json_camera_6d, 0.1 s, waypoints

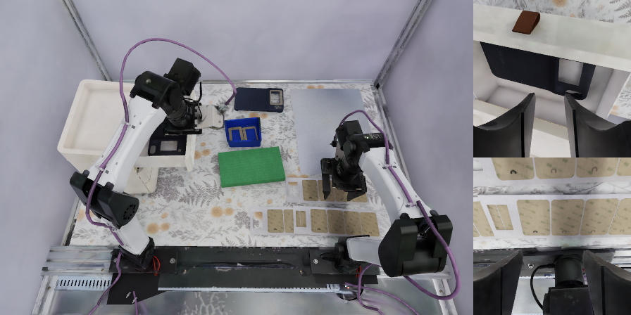R 304 113 892, 2 44 90, 100 5 -4, 67. L -169 -86 841, 9 20 97, 3 98 -21, 32. Camera 951, -1 -51 -86
{"right": {"position": [0.304, 0.113, 0.892], "rotation": [0.065, -0.895, 0.442, 0.998, 0.051, -0.042], "gripper": 0.067}, "left": {"position": [-0.169, -0.086, 0.841], "rotation": [0.996, -0.044, -0.082, 0.026, 0.978, -0.208], "gripper": 0.032}}

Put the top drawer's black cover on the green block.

{"right": {"position": [0.304, 0.113, 0.892], "rotation": [0.063, -0.893, 0.445, 0.998, 0.051, -0.040], "gripper": 0.066}, "left": {"position": [-0.185, -0.070, 0.834], "rotation": [0.986, -0.049, -0.162, 0.004, 0.964, -0.264], "gripper": 0.031}}
